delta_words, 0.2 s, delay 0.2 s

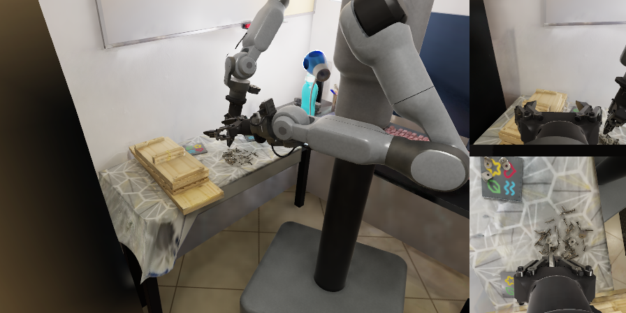R -21 633 1165, -17 98 -8, 41 0 -91, 11. L -64 471 977, -76 29 58, 60 -3 80, 89. Camera 682, 0 51 86, 100 0 0

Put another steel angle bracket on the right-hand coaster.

R right 2 down 28 away 2 tipaway 0 close 1
